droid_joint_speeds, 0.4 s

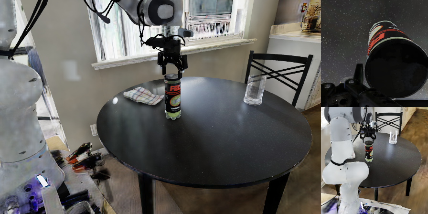R joints 23 15 -22 -112 8 125 -9, 605 17 214, 0 0 -100, -11 99 0, 88. Camera 10 -572 490, 59 67 -46, 74 -67 -4

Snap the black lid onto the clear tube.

[0.01, -0.30, 0.02, -0.07, -0.14, -0.20, 0.09, 0.00]
